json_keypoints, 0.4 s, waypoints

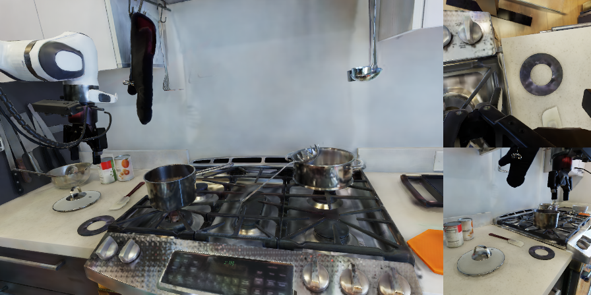R 174 -337 235, 5 15 -99, 97 21 8, 88. Camera -593 -25 438, 61 -74 -26, -79 -61 -10
{"arm": {"points": [168.7, -354.6, 353.9, 121.4, -348.1, 231.2, 226.9, -325.1, 239.5]}}

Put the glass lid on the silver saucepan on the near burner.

{"arm": {"points": [341.9, -360.2, 309.3, 308.3, -393.9, 186.5, 401.0, -338.5, 193.6]}}
